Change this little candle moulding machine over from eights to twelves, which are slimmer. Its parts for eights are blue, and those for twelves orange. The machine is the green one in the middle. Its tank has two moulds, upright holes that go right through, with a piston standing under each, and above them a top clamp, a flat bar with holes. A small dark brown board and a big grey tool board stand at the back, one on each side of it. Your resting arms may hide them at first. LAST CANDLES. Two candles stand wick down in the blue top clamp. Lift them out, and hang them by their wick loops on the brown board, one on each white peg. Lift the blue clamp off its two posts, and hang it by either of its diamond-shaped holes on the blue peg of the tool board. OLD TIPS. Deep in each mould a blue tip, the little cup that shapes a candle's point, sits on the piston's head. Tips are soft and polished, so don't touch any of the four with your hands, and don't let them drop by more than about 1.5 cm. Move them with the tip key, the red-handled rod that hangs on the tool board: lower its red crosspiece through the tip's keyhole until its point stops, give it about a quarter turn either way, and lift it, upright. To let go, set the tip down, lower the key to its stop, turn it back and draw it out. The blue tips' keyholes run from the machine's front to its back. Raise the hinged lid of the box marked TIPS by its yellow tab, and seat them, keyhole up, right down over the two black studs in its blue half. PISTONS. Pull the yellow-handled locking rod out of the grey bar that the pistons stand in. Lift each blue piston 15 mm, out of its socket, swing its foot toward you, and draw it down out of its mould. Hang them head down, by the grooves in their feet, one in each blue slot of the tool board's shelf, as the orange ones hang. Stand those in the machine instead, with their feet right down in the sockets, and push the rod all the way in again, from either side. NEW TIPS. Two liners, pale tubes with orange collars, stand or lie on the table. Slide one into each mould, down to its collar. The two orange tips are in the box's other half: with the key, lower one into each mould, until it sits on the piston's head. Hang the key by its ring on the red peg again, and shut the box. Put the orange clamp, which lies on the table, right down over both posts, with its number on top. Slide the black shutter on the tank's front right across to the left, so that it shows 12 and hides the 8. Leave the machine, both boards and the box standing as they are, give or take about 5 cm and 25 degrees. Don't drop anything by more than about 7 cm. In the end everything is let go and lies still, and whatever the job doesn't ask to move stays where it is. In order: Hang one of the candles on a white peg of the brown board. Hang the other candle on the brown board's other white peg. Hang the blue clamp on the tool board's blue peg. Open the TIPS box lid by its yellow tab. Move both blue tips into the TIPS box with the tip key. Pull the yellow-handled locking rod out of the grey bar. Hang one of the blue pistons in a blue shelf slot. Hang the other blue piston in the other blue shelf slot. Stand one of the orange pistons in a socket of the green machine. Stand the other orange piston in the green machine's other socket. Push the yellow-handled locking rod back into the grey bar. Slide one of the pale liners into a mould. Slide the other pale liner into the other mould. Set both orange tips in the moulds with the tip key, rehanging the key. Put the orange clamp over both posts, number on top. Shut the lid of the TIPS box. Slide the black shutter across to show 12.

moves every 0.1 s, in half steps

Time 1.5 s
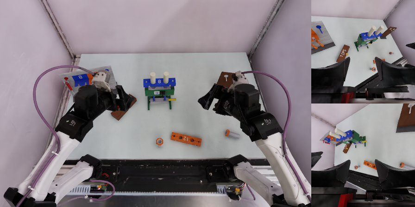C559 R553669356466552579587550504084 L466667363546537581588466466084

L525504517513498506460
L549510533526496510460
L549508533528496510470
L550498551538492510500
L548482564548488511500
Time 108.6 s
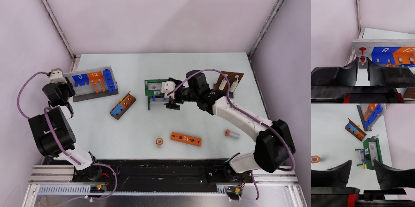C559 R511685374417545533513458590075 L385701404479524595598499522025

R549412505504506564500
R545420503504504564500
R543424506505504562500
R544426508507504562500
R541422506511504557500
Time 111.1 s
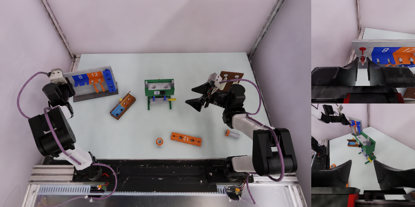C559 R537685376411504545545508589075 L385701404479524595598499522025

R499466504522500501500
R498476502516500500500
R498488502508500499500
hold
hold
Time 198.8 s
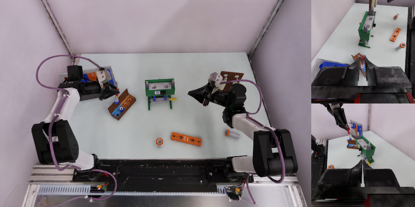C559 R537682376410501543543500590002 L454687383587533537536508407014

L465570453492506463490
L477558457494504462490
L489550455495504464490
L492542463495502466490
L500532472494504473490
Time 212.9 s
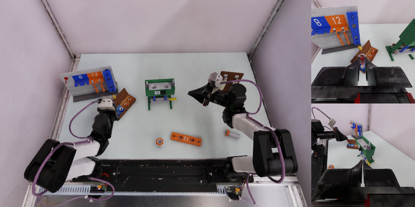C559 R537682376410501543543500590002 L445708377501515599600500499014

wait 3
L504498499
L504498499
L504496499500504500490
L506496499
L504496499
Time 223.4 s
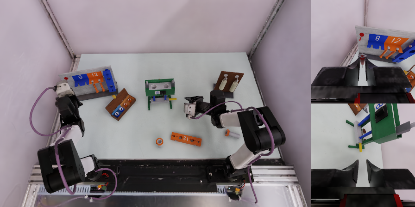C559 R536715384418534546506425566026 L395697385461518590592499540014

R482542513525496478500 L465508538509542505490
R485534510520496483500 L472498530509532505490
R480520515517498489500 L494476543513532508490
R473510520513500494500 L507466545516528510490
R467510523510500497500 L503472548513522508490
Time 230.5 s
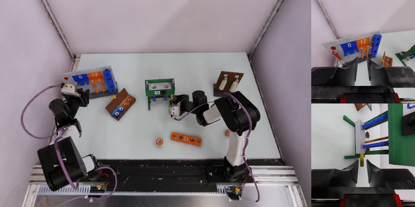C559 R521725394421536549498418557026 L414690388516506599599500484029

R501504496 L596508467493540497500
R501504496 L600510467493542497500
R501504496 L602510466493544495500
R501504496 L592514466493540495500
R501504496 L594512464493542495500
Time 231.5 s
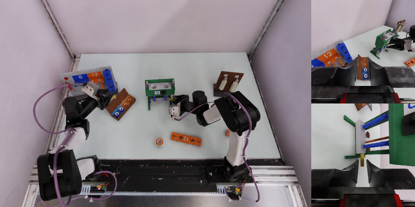C559 R521726394421536549498418557026 L446685381558502581581502442029

L588498467493540495500
L580492470495538495500
L579490472495536497500
L556490481495526497500
L544486485497522496500
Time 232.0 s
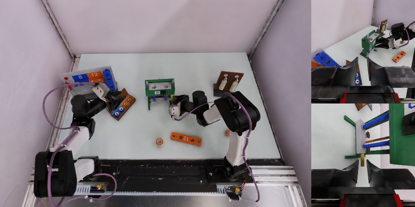C559 R521726394421536549498418557026 L462684377575501566566502425029

L539488488497520496500
L541490488495520497500
L539488488497520496500
L531488489497516496500
L527488490497514496500
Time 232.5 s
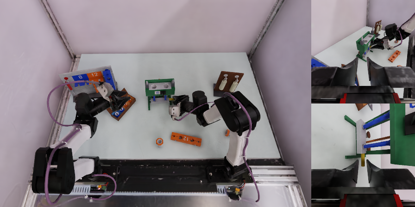C559 R521726394421536549498418557026 L468683375580501559559501420029

L525490490498514498500
L525488492498514498500
L525490492498514498500
L519492493498512498500
L515494492498508498500
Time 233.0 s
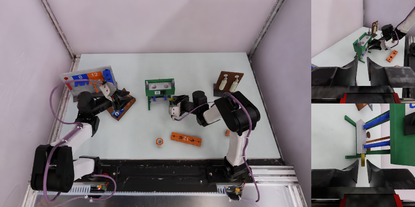C559 R521726393421536549498418557026 L471682375583501555555501417029

L509494495498506498500
L507492495498506498500
L505494495498504498500
L505494495
L506494497
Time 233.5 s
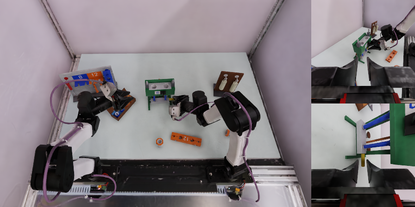C559 R521726393420536548498418557026 L472682374584500554554501416029

L504496497
L504498497
L501504496
L500506498
L500504498
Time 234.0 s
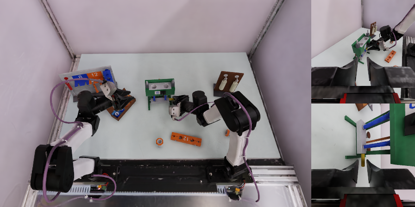C559 R521726393420536548497418557026 L472681374585500553553501415029

L500504498
hold
hold
hold
R498498500502500500474
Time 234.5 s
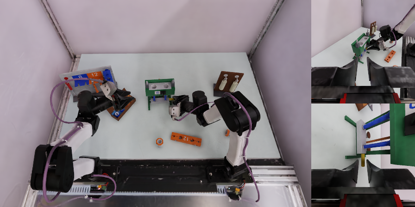C559 R521726393420536548497418557022 L472682374585501553553500415029

R498500500502500500474
R500500500500500500484
R500502500500500498490
R500502500500500498490
R500500500500500500490
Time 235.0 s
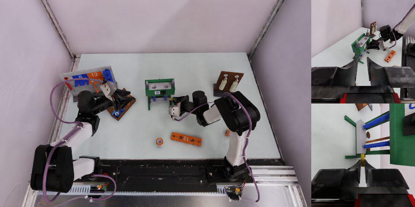C559 R521726394420536549497418557011 L472681374585500553553500415029

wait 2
R510502500
R520502501
R528504500
R534504497
R546504497
R556504498
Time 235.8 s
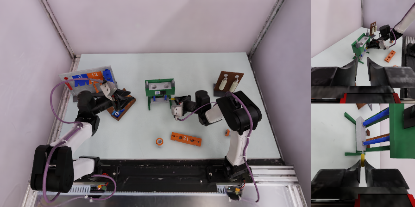C559 R524726394420535548497417556012 L472681374585500553553500415029

R564504498
R568504498
R570504498495504497490
R570504496495504497490
R570504496495504497490
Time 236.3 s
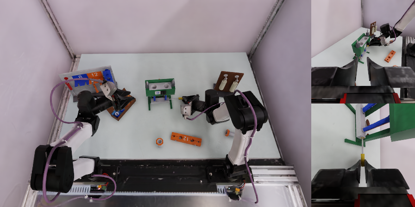C559 R534726395419535547498417556012 L472681374585500553553500415029

R568502494
R560502493
R551500492
R541498492
R527498492
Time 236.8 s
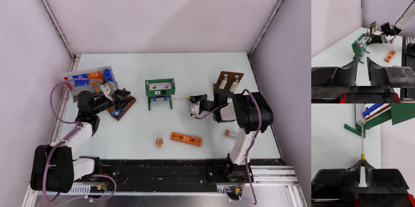C559 R546727396420535549499418557011 L472681374585500553553500415029

R523498491
R521496491
R523496492
R523494492
R519490493
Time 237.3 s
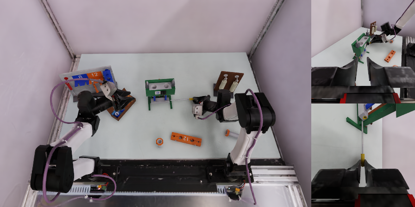C559 R549729395421537549498419559011 L472682374585501553553500415029

R516484496
R510480497504496501490
R504478499504496501490
R500476500506496501490
R498474502506496501490
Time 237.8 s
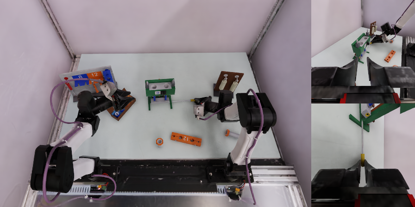C559 R551730394421539548497420560012 L472682374585501553553500415029

R499472504509496503490
R499470504509496503490
R499472506509498503490
R501482504
R500492502
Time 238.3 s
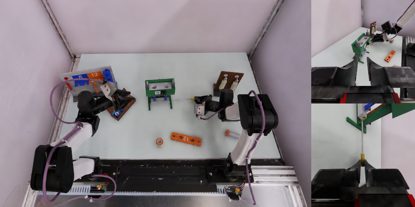C559 R551727394420537548497418557012 L472682374585501553553500415029

hold
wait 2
R499500496484506502490
R498500488468512505490
R500500484455518507490
R502500484446524506490
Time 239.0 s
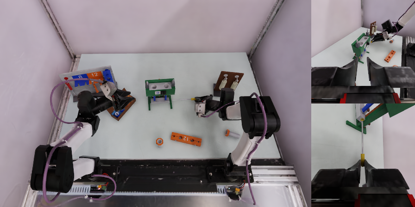C559 R551725393420538547500423564012 L472682374585501553553500415029

R504508483440528505490
R501518478436528504490
R500522474432528504490
R502522471432528504490
R504518471432530504490
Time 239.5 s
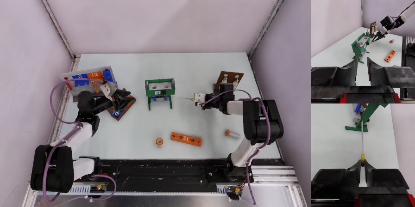C559 R552724391424549543515449584012 L472682374585501553553500415029

R503516469434528502490
R501514467434528502490
R501514467434528502490
R501516465434528502490
R501518464434528502490
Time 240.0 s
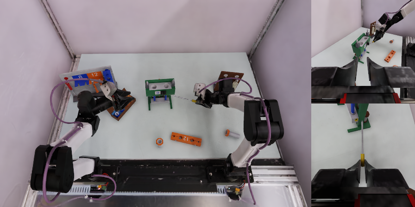C559 R552723389427558537528476593012 L472682374585501553553500415029

R499534468445522500490
R499550470457516498490
R498562474467510497490
R499558478475506496490
R499552482481504495490
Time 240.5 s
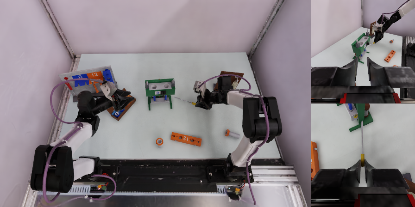C559 R552726386428562531536495593012 L472682374585501553553500415029

R500546486485502494490
R498548488489502494490
R498550488489502494490
R499550490491502493490
R498546486491502493490
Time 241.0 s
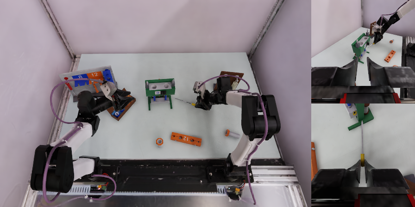C559 R552729386428563530537497593012 L472682374585501553553500415029

R500542484491502493490
R499538482489502494490
R499538482489502494490
R499536482489502494490
R499536482489502494490
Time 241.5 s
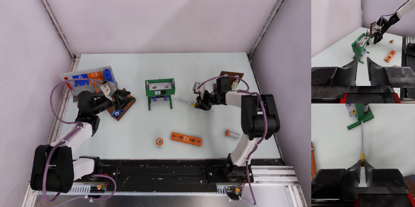C559 R552730387429563531537497593012 L472682374585501553553500415029

R499534482489502496490
R500524488493500497490
R501510496
hold
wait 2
R502502500500500500514
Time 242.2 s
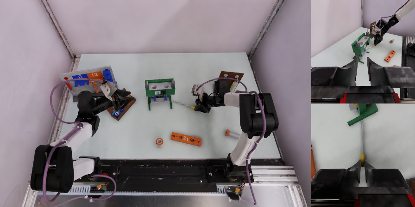C559 R552734384430566528537500593012 L472682374585501553553500415029

R500502498500500500512
R500502500500500500511
R502502498
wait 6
R502488498
R500476498
R505456495
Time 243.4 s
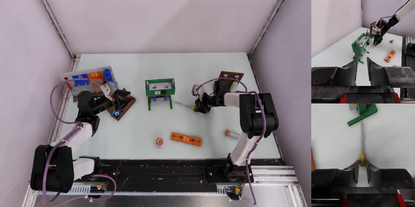C559 R552734385430565528537499593023 L472682374585501553553500415029

R509436493
R511410492500504500500
R510386502509506503500
R492390513522520509500
R472406516528532514500
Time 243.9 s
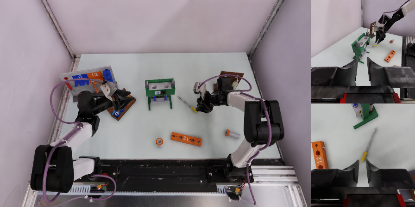C559 R552724381431566530541501591023 L472682374585501553553500415029

R453434511529544518500
R439452513529548520500
R436450530534552523500
R438438546540556524500
R441428553545560528500
